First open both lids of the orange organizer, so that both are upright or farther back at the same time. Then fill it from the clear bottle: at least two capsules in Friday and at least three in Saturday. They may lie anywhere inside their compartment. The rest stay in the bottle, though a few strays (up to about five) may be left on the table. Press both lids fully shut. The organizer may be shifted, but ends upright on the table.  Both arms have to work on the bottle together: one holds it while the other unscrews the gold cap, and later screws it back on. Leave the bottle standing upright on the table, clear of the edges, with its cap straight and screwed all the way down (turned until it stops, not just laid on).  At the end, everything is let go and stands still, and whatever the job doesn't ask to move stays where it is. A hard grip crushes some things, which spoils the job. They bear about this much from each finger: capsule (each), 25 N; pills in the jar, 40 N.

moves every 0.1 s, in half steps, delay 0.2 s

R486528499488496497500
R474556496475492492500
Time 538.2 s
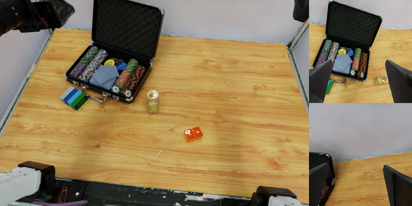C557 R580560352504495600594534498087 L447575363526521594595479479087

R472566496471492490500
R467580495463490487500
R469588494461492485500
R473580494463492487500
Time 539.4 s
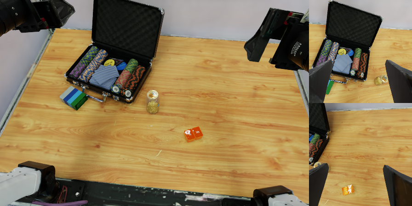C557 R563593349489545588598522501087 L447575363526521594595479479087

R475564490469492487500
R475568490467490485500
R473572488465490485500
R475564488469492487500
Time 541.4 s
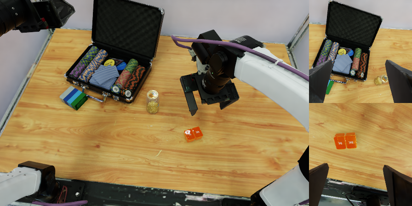C557 R541650341496598517598500520087 L447575363526521594595479479087

R473534490478494498500
R473530494482496499500
R477520494486496499500
R479516494488496499500
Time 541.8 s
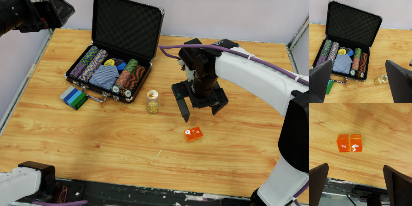C557 R538657340498600507597500523087 L447575363526521594595479479087

R480510498490496501500
R480510500490498501500
R482510497492498501500
R484506497492498501500
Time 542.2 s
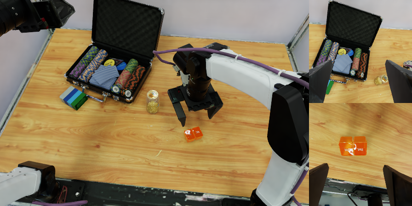C557 R536662339500600501597500524087 L447575363526521594595479479087

R482504497494498500500
R482506499494498500500
R482506501494498500500
R484500501
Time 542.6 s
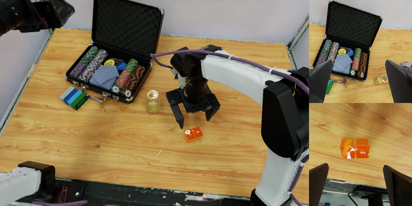C557 R535664338501600498597500525087 L447575363526521594595479479087

R486494503
R488490503
R488488505
R488488505
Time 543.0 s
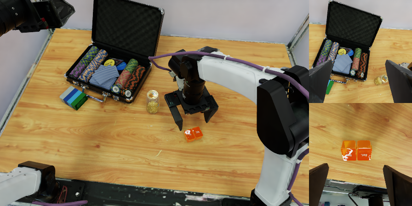C557 R535665338501600496597500526087 L447575363526521594595479479087

R490490503
R496496496
R500500494
R503502494
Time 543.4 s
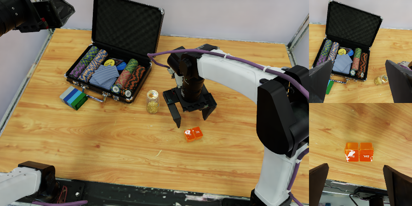C557 R533664340499600498597501526087 L447575363526521594595479479087

R504500496
R502498498
hold
hold
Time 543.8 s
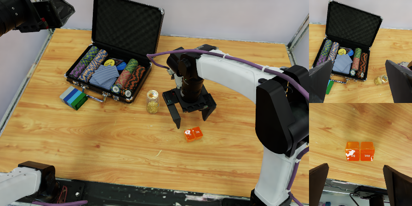C557 R533664339500600497597501526087 L447575363526521594595479479087

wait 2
R507516489
R516530479
R522544470
R521546468
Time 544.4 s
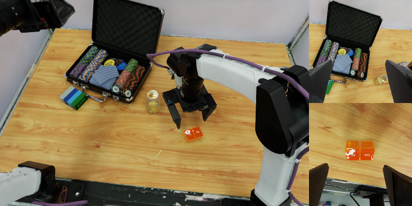C557 R533665338500600496597501526087 L447575363526521594595479479087

R511524487506502503500
R504514500511502507500
R500512504511502507500
R504510500508500505500
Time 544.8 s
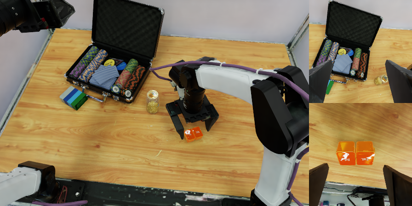C557 R536672334502600492597500525087 L447575363526521594595479479087

R504512500506500503500
R504514500506500503500
R504516498506500503500
R506520496
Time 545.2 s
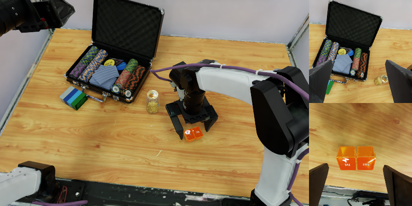C557 R536674334501600494597500525087 L447575363526521594595479479087

R506520498
R504520498
R504516498
R506514496
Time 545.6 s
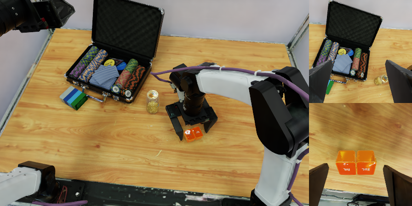C557 R536676334501600495597501525087 L447575363526521594595479479087

R507512493
R507512493
R507508493
hold
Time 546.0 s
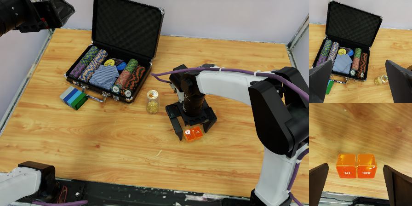C557 R536678334501600495597501525087 L447575363526521594595479479087

R500496504
R500494502
R500494502
R500494500
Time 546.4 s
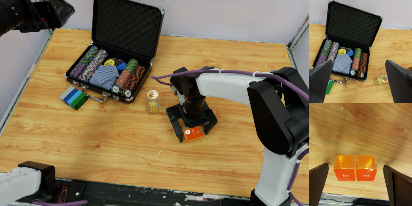C557 R536679333500600496597501525087 L447575363526521594595479479087

R502494500
R500494500
hold
hold
hold
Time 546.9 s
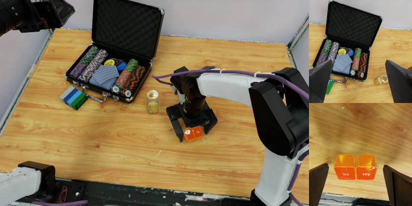C557 R536678334500600496597501525087 L447575363526521594595479479087

hold
R502500500498500500460 L511520489500502502500
R502500500498500500460 L524540478498504504500
R487494493498516500464 L535558467498506506500
R471486488500534500485 L535552463504506506500
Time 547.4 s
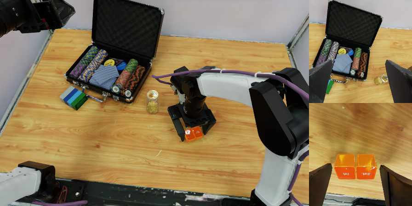C557 R536678334500600496597501525056 L448579362527523594595479478087

R458484483500548500485 L529544465508504505500
R450482480500558500485 L526540470508502505500
R446484480500562500490 L528540472508502505500
R447486484502564502490 L528542474508502505500
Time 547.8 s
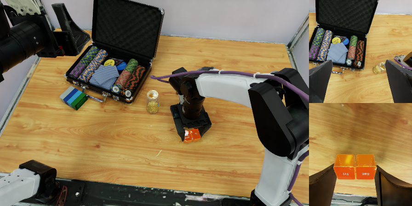C557 R533678331500600496600500510056 L455590355532527591594482472087

R445488486502566502490 L528546474506500505500
R445488488504566502490 L526544474508500505500
R443490487504568502490 L528542476508500503500
R443490485502568502490 L526544476506498503500
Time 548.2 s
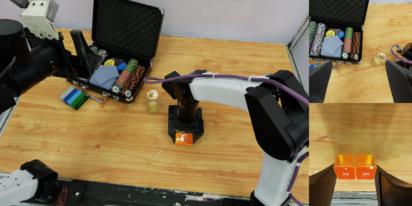C557 R526678328500600496598500482056 L461600349536528589593486466087

R445492486502568502490 L526544478506498503500
R447494486502566502490 L526544476506496502500
R459496491502554502490 L526548476506496500500
R469498494502540502490 L526546476504496498500
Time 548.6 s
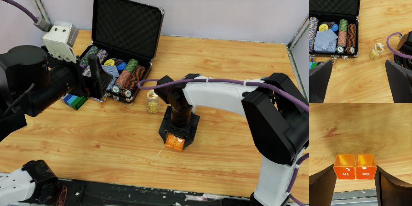C557 R517677325499600497588500452056 L468611343540530587592493461087

R480502500502526502490 L526544478504496498500
R488504503502516502490 L528544478504496498500
R492504501502510502490 L530546475504496498500
R494504500 L530550475504496498500
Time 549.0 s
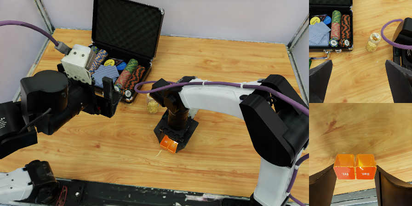C557 R515677324499600498581500442056 L472619338542531585590496457087

R496504498500504500525 L530550475502496498500
R496502498500502500525 L530550477502496498500
R503488508494502504527 L532550475502496498500
R512474519487502509507 L532552475502496498500
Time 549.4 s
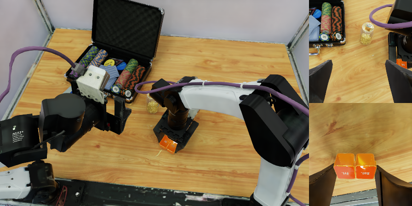C557 R514678325498600498580500440079 L478628332545532583588499453087

R519466535481500514506 L532554473502496496500
R526462550475500518500 L532552475502496496500
R533474556470496521500 L532550475502496494500
R538494549461492519500 L534548475502498494500
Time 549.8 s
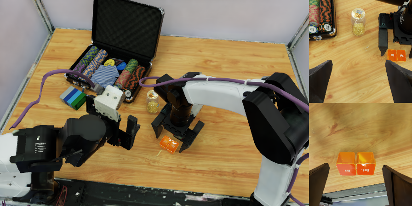C557 R516673330492599494578503437086 L483639326546535581586503450087

R532510527463488515500 L538554473502498496500
R523514510469488513500 L542556470502498496500
R512508497475488512500 L544558468502498496500
R504502496483490509500 L532540477501496492500
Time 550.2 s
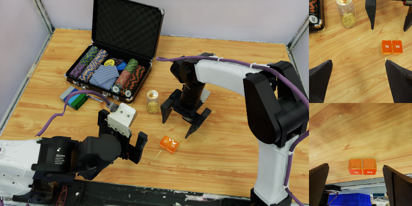C557 R522673338484597482577501436086 L489650321548537579584506446087

R498508494487492507500 L535536481501496490500
R497516490490494503500 L539534483501496488500
R497518490490496503500 L539538483501496492500
R497524486492496501500 L537536487501496492500
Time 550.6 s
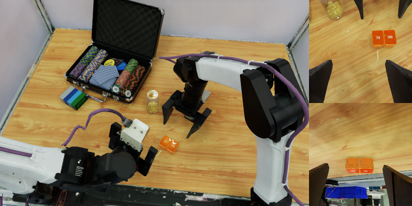C557 R521673337481595477579501438086 L495658317549539578583508444087

R497528484492498501500 L536522493501494490500
R497532482492498501500 L536512497501494488500
R497530484492498499500 L530502500501494486500
R495524488492498501500 L532492499501494486500
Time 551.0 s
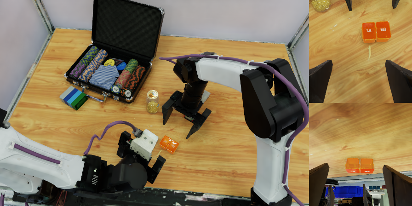C557 R521674337481595477579501438086 L499667314549541577582510443087

R495520490492498501500 L534488499503494484500
R497520490492498499500 L534490499503494488500
R499520490492498499500 L530492500503494488500
R499520490492498499500 L528492502501494490500
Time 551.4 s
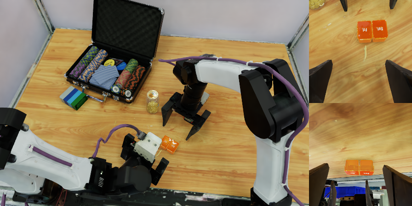C557 R521674336480595477579501439086 L502670314549540577582509443087

R499516492492498499500 L528490502501494488500
R500510494 L526490502501494490500
L522488502501494490500
R498496500 L516486503501494490500
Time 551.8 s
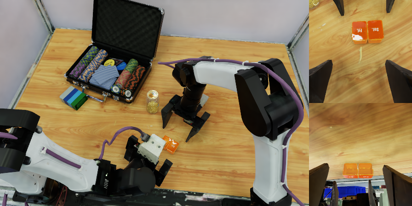C557 R521677335481594473579498439086 L504671314550540577582508443087

R498496500 L514484503501494490500
R500496500 L512484503501494492500
R500496502 L510486503501494492500
R500496502 L510486503502494494500
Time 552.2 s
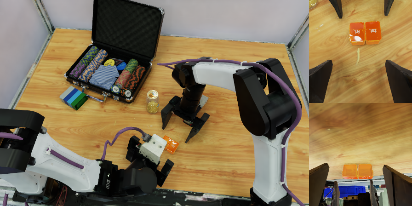C557 R521677335481594473579498439086 L504671314550539577582507443087

R500496502 L508488503502494494500
R500496502 L504492502
R500496502
R500496502
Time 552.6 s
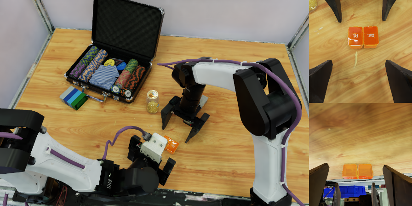C557 R521677335481594473579498439086 L506669314549537579584504445087

R500496502
R500496502
R500498504
R500498502
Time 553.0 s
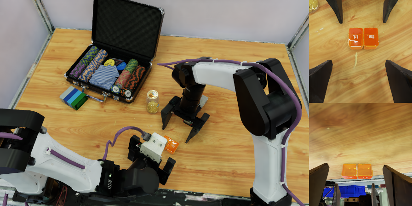C557 R521677335481594473580498439086 L506669314549537579584504446087

hold
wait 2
L508514505506500500500
L519524512510500495500
L528530518513500493500
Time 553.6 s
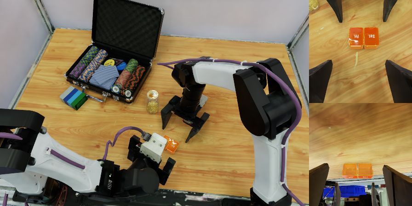C557 R521677335481594473580498439086 L506669314549537579584505446087

L532518521515500487500
L528496522513498485500
L524490524513498485500
L516492527513500489500
